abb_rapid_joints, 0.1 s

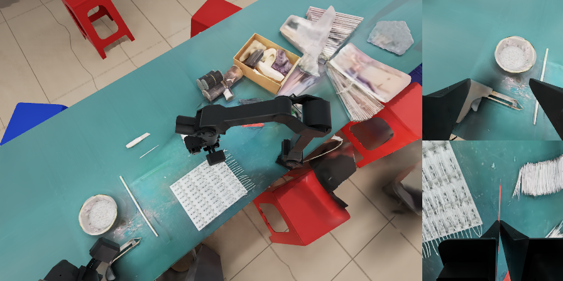R joints 25 100 67 -54 3 -27, 288 -183 63, 7 -1 -100, 79 -61 6, 0. L joints 1 79 60 -35 1 0, 361 314 162, 59 0 -81, 1 -100 1, 86. Camera 150 3 785, 18 -27 -95, -84 -55 -1
T_ROB_R: MoveAbsJ [25.4,99.7,67.1,-54.1,2.5,-27.3], vmax, fine, tool0;
T_ROB_R: g_MoveTo 0.0;
T_ROB_L: MoveAbsJ [0.8,78.7,59.9,-35.0,0.6,0.2], vmax, fine, tool0;
T_ROB_L: g_MoveTo 85.6;

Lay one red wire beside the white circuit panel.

T_ROB_R: MoveAbsJ [33.1,109.7,79.8,-55.4,4.0,-26.7], vmax, fine, tool0;
T_ROB_L: g_MoveTo 85.8;
